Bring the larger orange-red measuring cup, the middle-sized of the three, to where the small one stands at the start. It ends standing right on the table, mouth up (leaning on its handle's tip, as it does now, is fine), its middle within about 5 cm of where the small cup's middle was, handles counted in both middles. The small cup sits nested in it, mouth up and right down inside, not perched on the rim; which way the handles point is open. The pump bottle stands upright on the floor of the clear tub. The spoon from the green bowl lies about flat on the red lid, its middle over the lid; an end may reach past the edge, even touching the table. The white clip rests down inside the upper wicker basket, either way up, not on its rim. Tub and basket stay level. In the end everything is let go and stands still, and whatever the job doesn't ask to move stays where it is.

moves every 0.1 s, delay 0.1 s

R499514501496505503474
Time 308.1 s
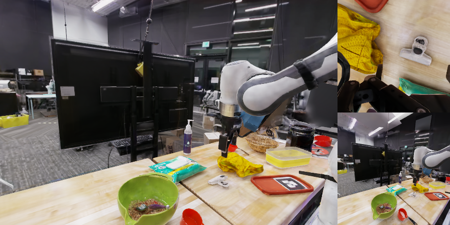C510 R563567407513596524437526427089e640469314

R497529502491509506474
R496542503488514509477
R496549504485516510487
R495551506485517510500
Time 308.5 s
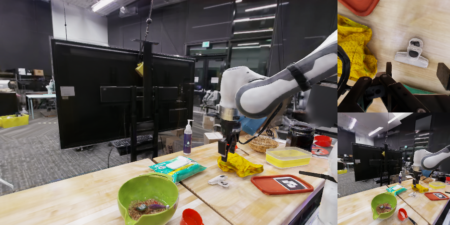C510 R562574406509598516431517430065e638467318

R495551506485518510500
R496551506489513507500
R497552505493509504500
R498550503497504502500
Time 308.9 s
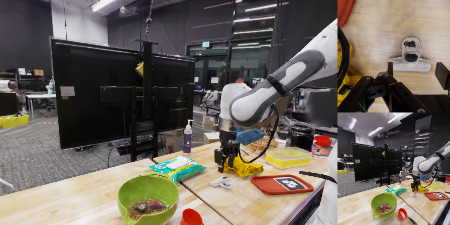C510 R561588407501600502420502440063e630462330

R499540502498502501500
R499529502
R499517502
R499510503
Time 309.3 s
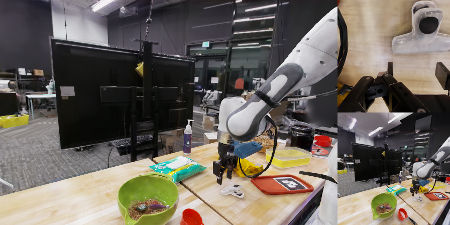C510 R561600407501600500419501441063e622461339

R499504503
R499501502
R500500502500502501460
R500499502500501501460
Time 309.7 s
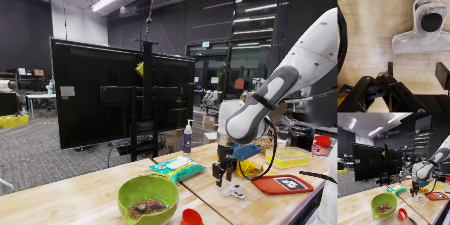C510 R561602407501600500419501441062e620460341

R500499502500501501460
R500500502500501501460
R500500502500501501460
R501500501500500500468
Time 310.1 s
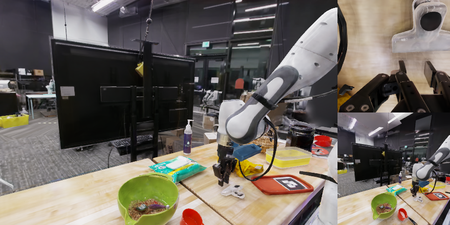C510 R561602408500600500419500442028e620460341

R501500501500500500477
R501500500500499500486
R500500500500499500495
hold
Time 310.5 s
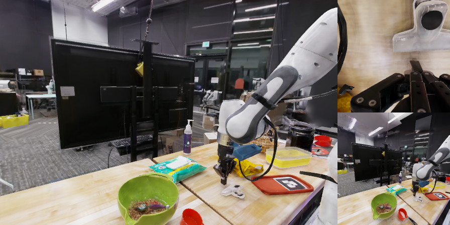C510 R561602408500600500418500442000e620460341

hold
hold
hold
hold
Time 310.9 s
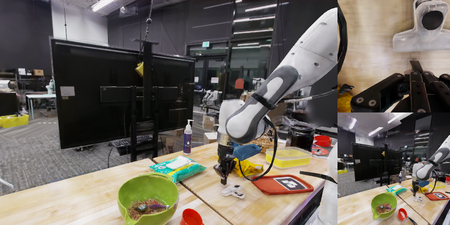C510 R561602408500600500419500442000e621460341

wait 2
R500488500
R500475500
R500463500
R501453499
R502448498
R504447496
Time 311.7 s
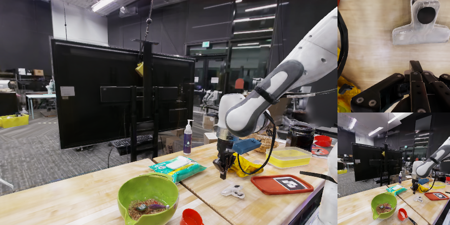C510 R560595409499600500419500442000e624461337

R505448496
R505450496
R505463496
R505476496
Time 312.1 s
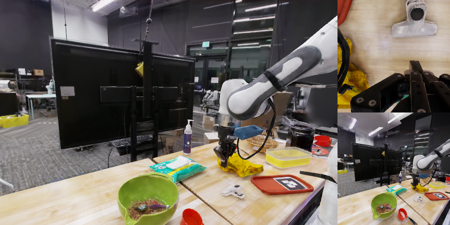C510 R560582409499600501419500441000e631463328

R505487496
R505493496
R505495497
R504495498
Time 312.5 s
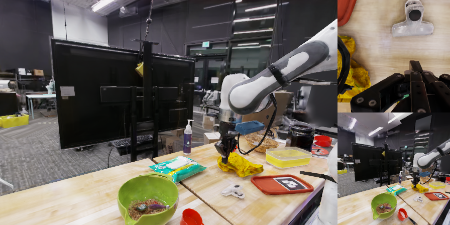C510 R560578408499600501419500441000e633464326

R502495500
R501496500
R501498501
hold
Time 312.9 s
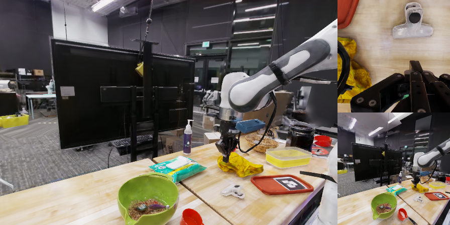C510 R561577408500600500419500442000e634464325

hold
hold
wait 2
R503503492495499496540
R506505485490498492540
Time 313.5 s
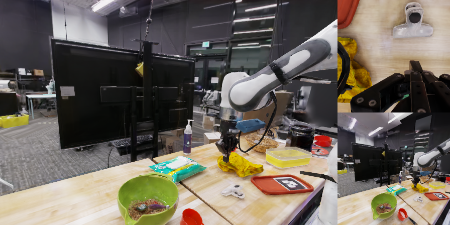C510 R561577408500600499419500442002e634464325

R506506482486498489540
R502507483486498489540
R499507487487498490540
R496507492491498493534
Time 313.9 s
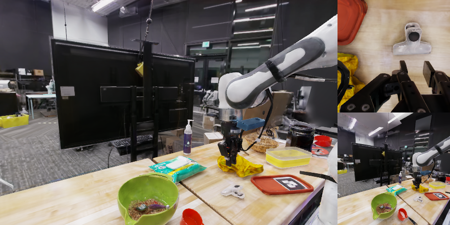C510 R565578402509599488420500440034e632463328

R496506493492499494525
R496506493493499495516
R497505491492499495508
R497505491492499494500
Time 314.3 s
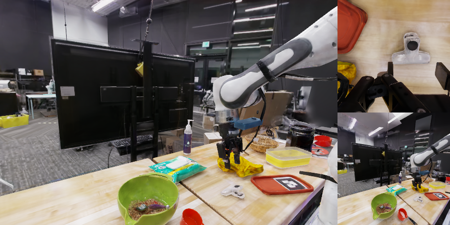C510 R566579400515597481420501439063e628462332

R497505490492499494500
R495505493494499496500
R494504496496499498500
R493503498497500499500
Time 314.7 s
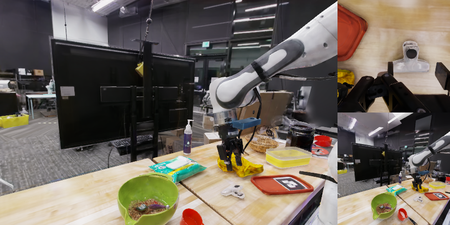C510 R567579398520595475421501439063e626461335

R493502498
R493502498
R493502498
R494502498
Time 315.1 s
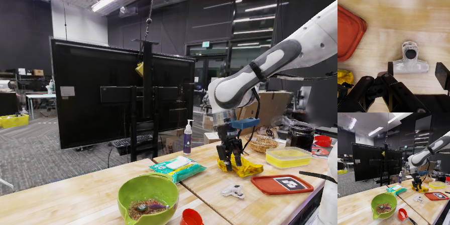C510 R566580397521594474421500438063e625461336

R496502499
R498501499
R499501500
hold
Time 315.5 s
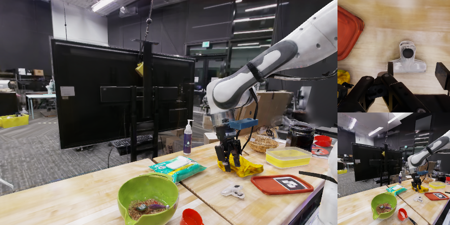C510 R565580397521594473421499438063e624461338

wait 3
R504514496
R507528492
R509537489
R510547488
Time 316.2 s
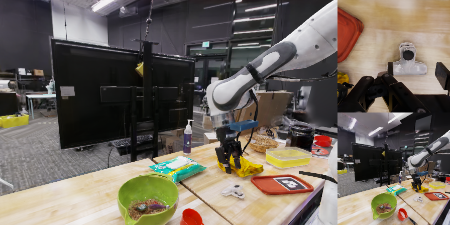C510 R566583396521593472421499438063e623461338

R510551487
R509548488
R507539491
R505529493
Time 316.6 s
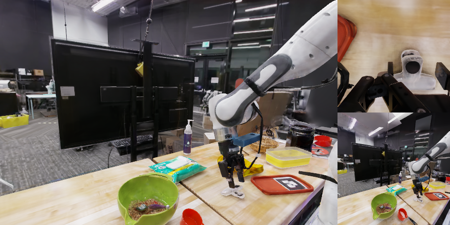C510 R569595392522593471421500438063e620460342

R503520497
R501514498503500502500
R500509499503500502500
R500507499503500502500
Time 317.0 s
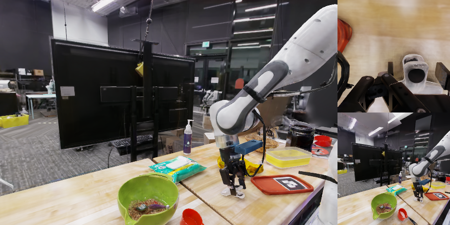C510 R570600391522593471421500439063e618460344

R500506500502500502460
R500505500502500501460
R500505500502500501460
R500505500502500501460
